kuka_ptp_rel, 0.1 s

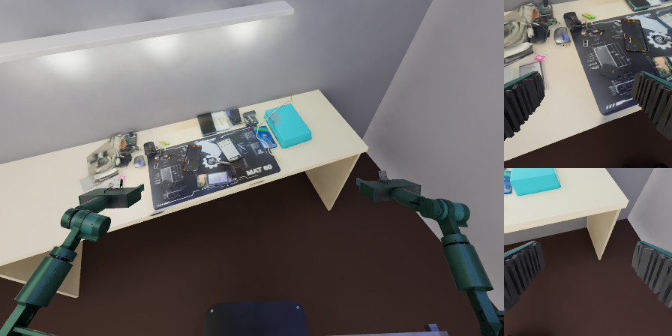R joints -103 79 115 -98 25 43 -13, 551 -453 160, 74 2 -67, 3 -100 1, 80. L joints 79 88 -92 -78 10 43 -18, 555 453 163, 73 -2 -68, -1 -100 1, 80. Torso joints 99. Base. Camera 60 1 922, 60 -1 -80, -3 -100 -1

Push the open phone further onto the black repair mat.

SET_base({forward 5.0, left -0.6, turn_left -0.29})
